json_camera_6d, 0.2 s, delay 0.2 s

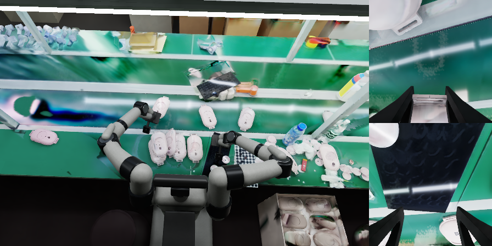R 212 124 1354, 4 23 97, -99 -14 8, 59. L -190 -23 1415, 9 21 97, -95 -28 15, 36. Camera 1310, 1 -50 -87
{"right": {"position": [0.212, 0.124, 1.354], "rotation": [-0.158, 0.962, -0.220, -0.986, -0.145, 0.077], "gripper": 0.059}, "left": {"position": [-0.190, -0.023, 1.415], "rotation": [-0.307, 0.935, -0.177, -0.948, -0.283, 0.146], "gripper": 0.036}}

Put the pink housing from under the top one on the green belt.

{"right": {"position": [0.113, 0.182, 1.309], "rotation": [-0.018, 0.964, -0.265, -1.000, -0.020, -0.003], "gripper": 0.060}, "left": {"position": [-0.215, -0.017, 1.478], "rotation": [-0.349, 0.927, -0.140, -0.930, -0.324, 0.177], "gripper": 0.000}}
